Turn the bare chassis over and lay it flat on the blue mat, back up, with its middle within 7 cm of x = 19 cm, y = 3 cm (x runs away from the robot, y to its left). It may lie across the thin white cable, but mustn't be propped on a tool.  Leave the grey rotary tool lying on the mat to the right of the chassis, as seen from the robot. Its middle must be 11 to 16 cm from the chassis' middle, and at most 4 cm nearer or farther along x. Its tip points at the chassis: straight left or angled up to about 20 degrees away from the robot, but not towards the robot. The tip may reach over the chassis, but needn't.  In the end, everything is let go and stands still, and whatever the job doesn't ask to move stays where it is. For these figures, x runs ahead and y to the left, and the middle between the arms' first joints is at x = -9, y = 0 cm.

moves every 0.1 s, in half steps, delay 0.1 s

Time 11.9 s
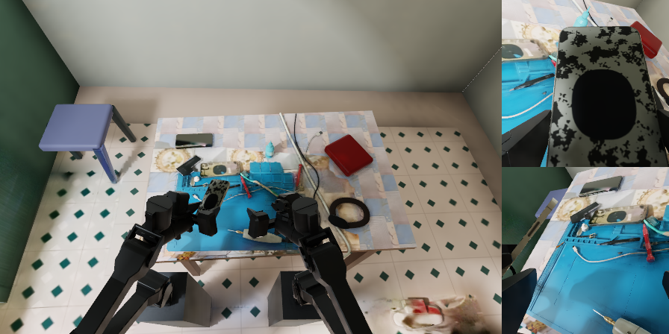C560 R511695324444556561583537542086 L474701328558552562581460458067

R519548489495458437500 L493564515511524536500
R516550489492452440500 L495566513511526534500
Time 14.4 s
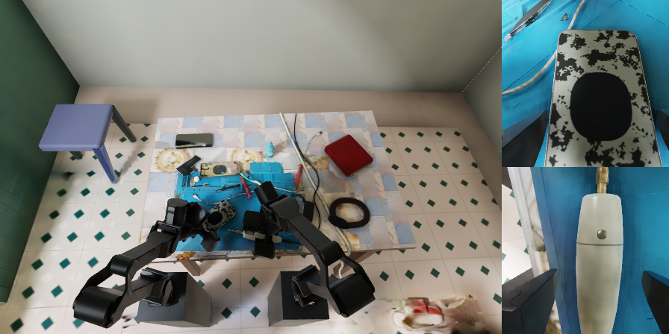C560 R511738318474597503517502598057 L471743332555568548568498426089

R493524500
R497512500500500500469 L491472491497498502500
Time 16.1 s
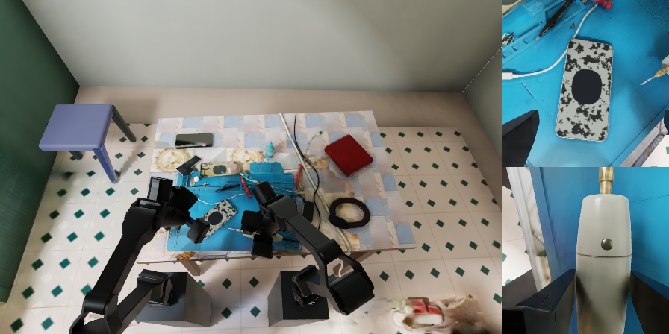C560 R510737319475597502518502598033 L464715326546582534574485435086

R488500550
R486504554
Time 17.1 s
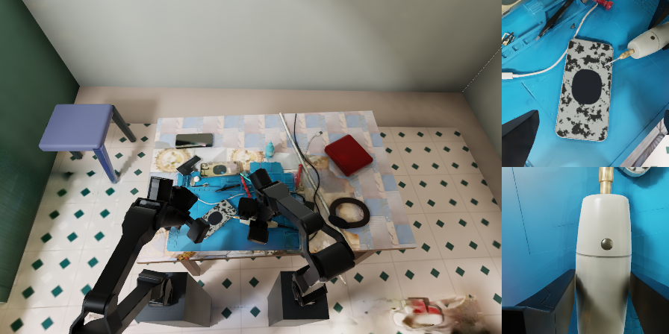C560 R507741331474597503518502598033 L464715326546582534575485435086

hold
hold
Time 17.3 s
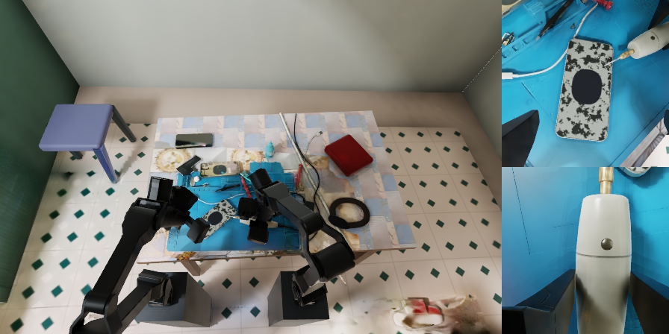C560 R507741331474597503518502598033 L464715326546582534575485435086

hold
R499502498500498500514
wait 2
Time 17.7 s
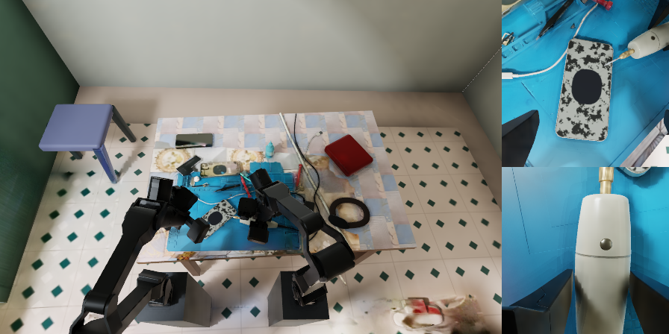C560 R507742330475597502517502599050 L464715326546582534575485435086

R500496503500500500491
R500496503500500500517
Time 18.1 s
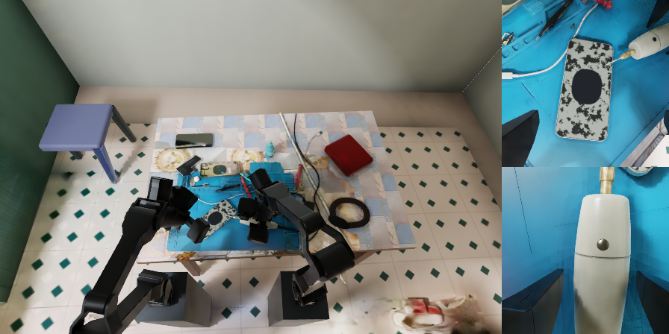C560 R507741331475597502517502599057 L464715326546582534575485435086

R513446498
R520420498
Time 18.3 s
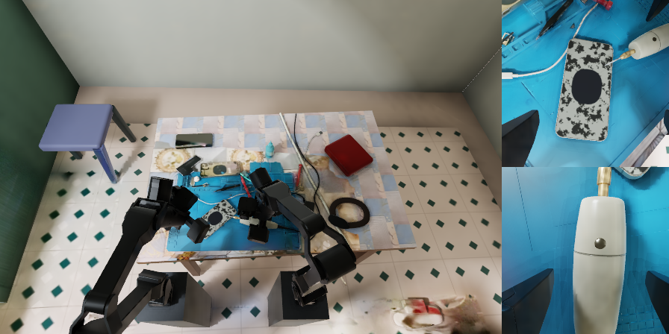C560 R509736330475597502517502598062 L464715326546582534575485435086

R527406496
R525410497
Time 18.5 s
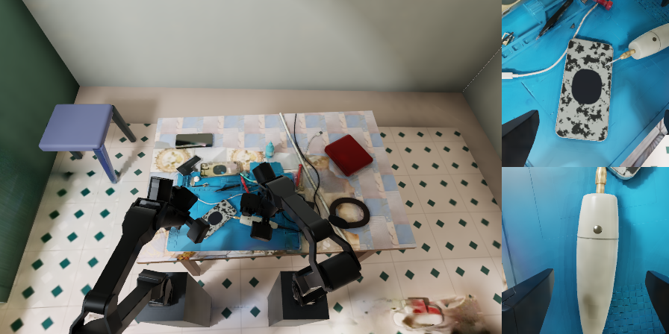C560 R511727330475597503517502598062 L464715326546582534575485435086

R520424498
R510458498
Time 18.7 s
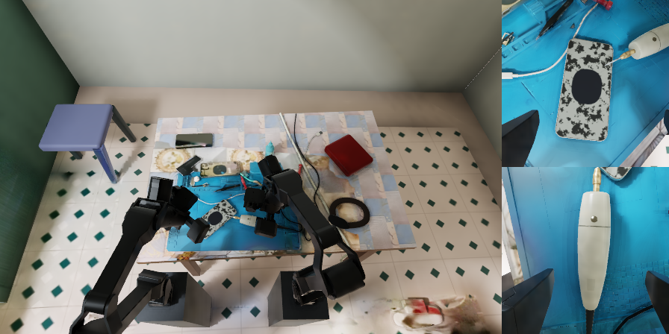C560 R513719330475597503517502598062 L464715326546582534575485435086

R503484500
hold
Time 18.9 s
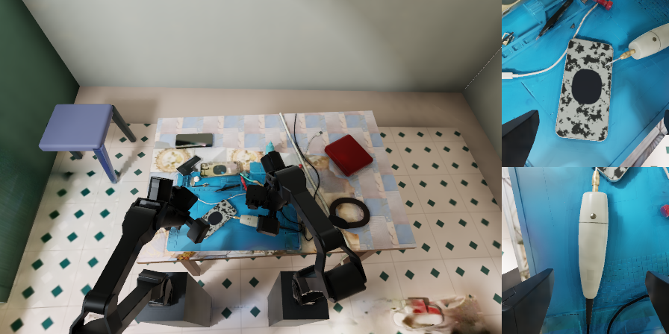C560 R514717330475597503517502599062 L464715326546582534575485435086

hold
hold
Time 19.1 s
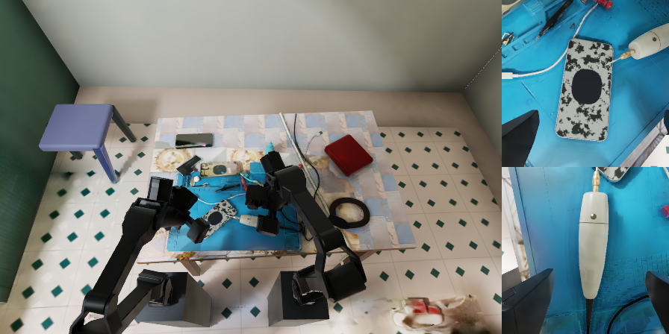C560 R514718330475597503517502599062 L464715326546582534575485435086

hold
hold
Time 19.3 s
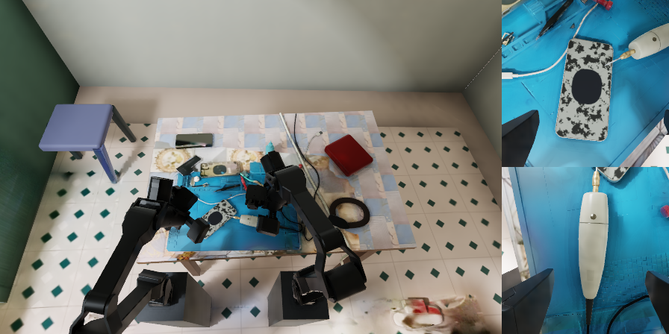C560 R514717330475597503517501599062 L464715326546582534575485435086

hold
hold
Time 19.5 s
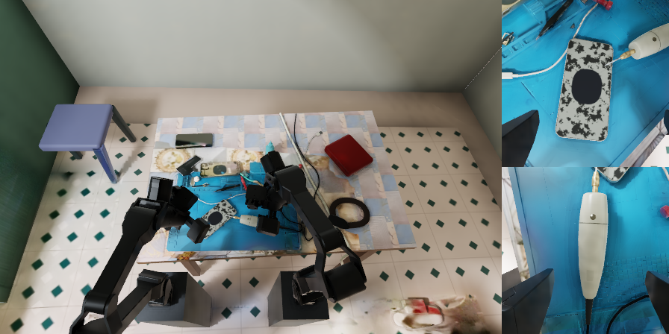C560 R514717330475597503517501599062 L464715326546582534575485435086

hold
hold
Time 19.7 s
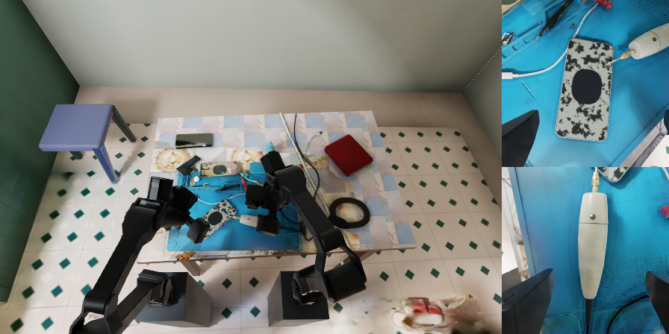C560 R514717330475597503517501599062 L464715326546582534575485435086

hold
hold
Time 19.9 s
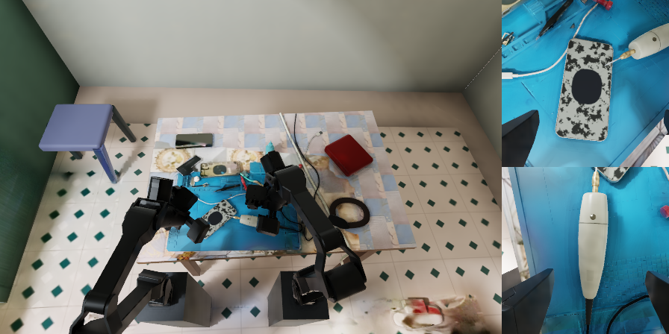C560 R514717330475597503517501599062 L464715326546582534575485435086

hold
hold
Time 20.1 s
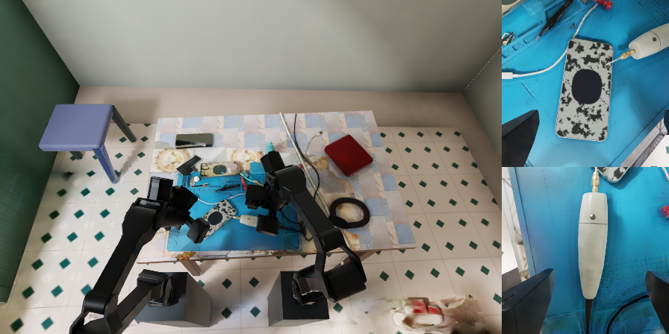C560 R514717330475597503517501599062 L464715326546582534575485435086

done
